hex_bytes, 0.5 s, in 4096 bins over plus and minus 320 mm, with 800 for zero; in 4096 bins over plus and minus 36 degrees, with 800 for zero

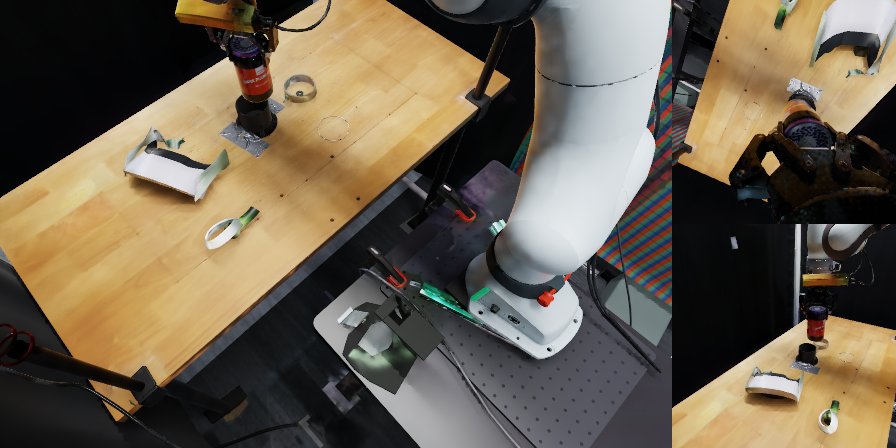R -177 637 715, 4 100 -2, -96 4 26, 72. Camera 851, 0 89 46, 100 0 0

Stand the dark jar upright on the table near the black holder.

9396459A5803804803A43
